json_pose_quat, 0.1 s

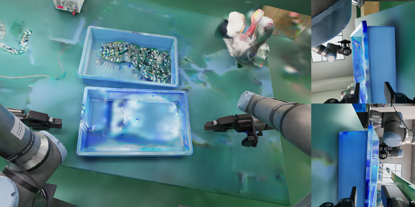R 380 -297 88, -21 96 -19, -8 18 98, 39. L 277 266 86, 15 -97 -18, 1 19 -98, 40. Camera 0 -14 884, 48 -7 -87, 14 -98 15
{"right": {"position": [0.380, -0.297, 0.088], "rotation": [0.056, 0.098, -0.765, -0.634], "gripper": 0.039}, "left": {"position": [0.277, 0.266, 0.086], "rotation": [0.064, -0.044, 0.768, -0.635], "gripper": 0.040}}

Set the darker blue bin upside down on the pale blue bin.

{"right": {"position": [0.380, -0.294, 0.080], "rotation": [0.059, 0.072, -0.762, -0.641]}, "left": {"position": [0.276, 0.261, 0.079], "rotation": [0.060, -0.072, 0.762, -0.641]}}
